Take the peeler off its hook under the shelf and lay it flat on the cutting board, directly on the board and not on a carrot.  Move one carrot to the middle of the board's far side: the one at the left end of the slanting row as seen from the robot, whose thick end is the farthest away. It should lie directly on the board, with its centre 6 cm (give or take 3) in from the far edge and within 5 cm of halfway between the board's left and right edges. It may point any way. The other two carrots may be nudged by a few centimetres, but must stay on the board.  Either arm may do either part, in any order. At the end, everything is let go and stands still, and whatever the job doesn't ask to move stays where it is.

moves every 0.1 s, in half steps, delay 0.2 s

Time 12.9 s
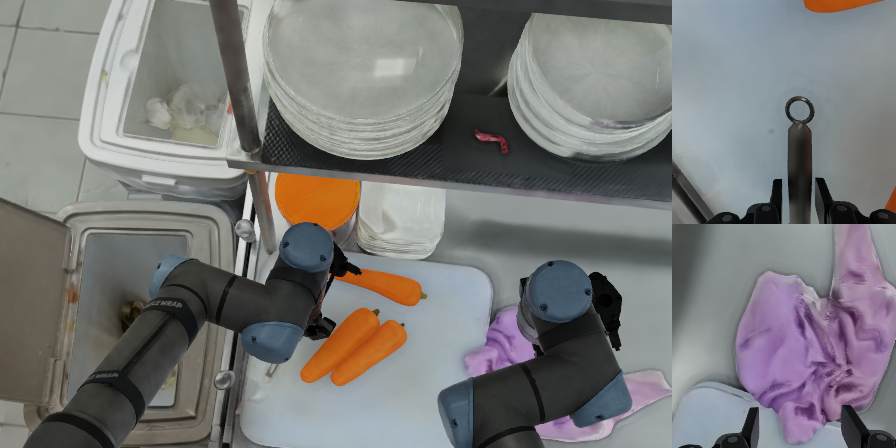C572 R579821314514599503517500401060 L484859323490598481586500450031

L491408494
L484382491504500499500
L456364484513500493500
L431352481522500488500
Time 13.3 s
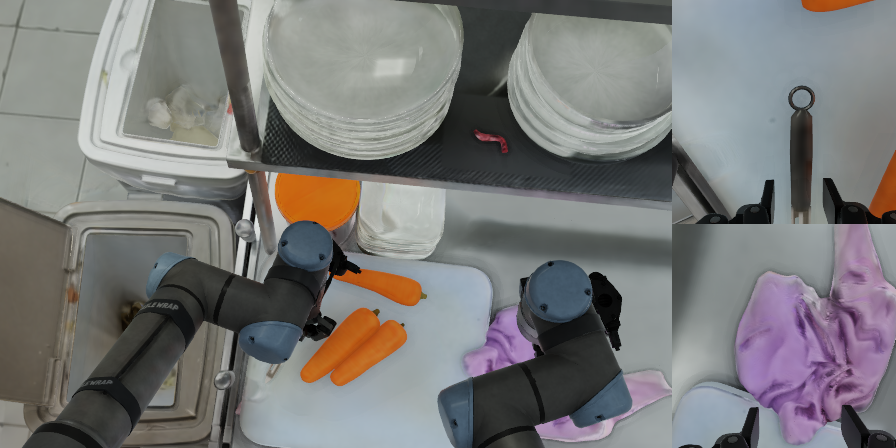C572 R579821314514599503517500401060 L483853323490598482586500450037

L406348476531500482500
L388352471539500478500
L393370474537500479500
L404388476535500481500
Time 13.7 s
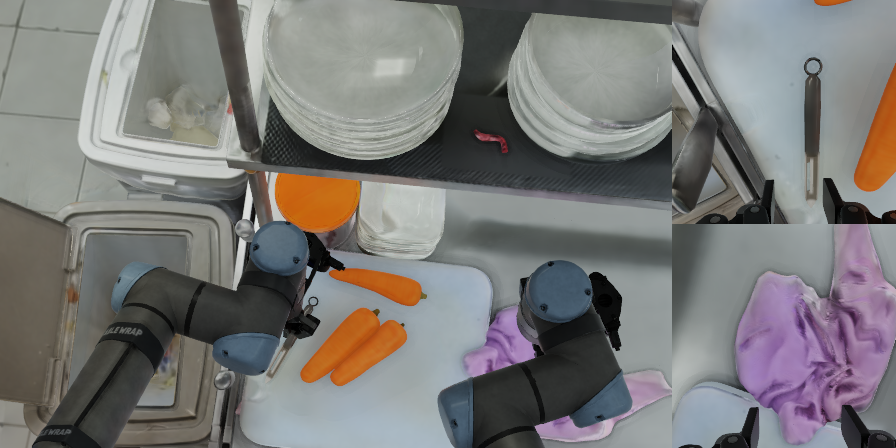C572 R579821314514599503517500401060 L476836321494599489586500450037

L431424483524500487500
L457452488517500491500
L476474492509500494500
L489488496
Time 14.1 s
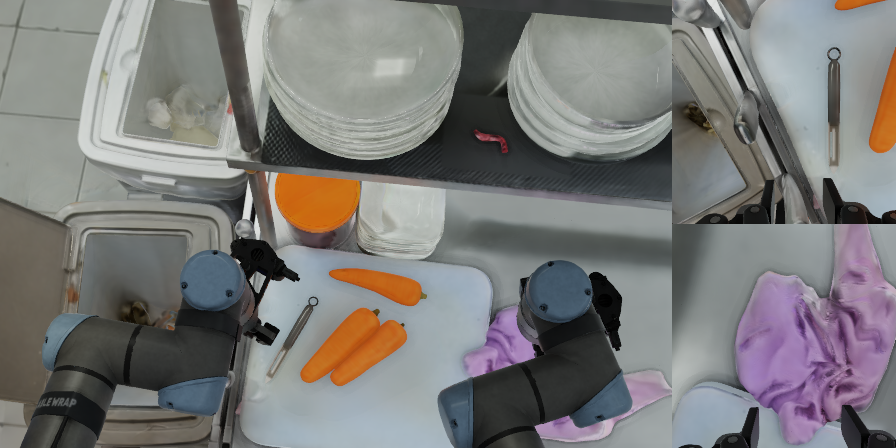C572 R579821314514599503517500401060 L465822318502600503586500450037

L494494499
hold
hold
hold
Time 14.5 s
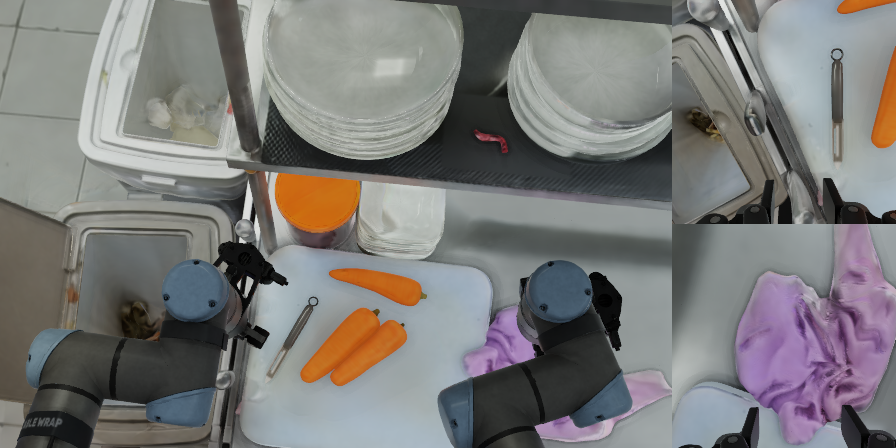C572 R579821314514599503517500401060 L463820317504600506586500450037

hold
hold
hold
hold
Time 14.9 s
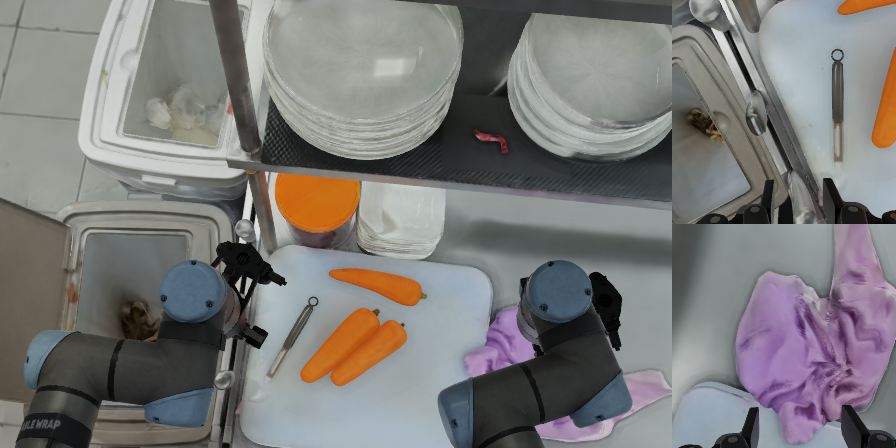C572 R579821314514599503517500401060 L462820318504600506586500450037

hold
hold
hold
hold
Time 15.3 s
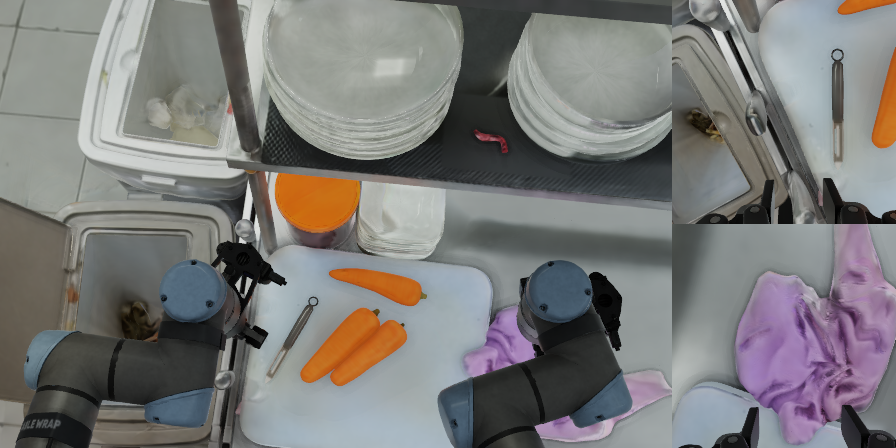C572 R579821314514599503517500401060 L462820318504600506586500450037

hold
hold
hold
hold
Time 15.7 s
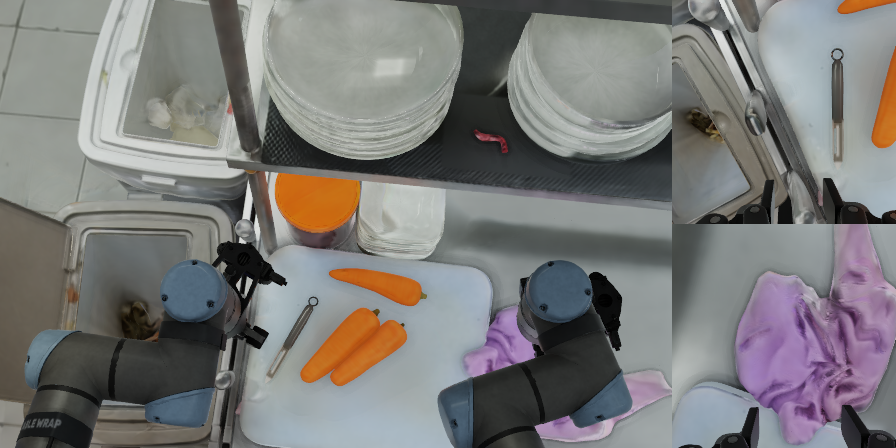C572 R579821314514599503517500401060 L463820317504600506586500450037

hold
hold
hold
hold
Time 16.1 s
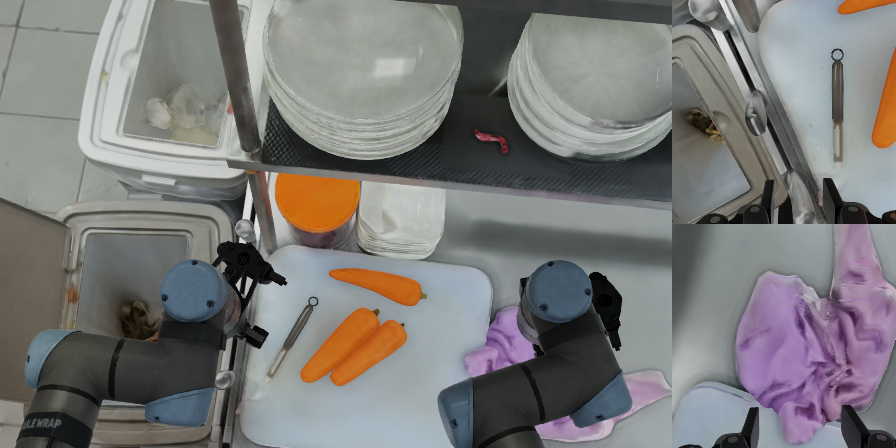C572 R579821314514599503517500401060 L463820318504600506586500450037

done
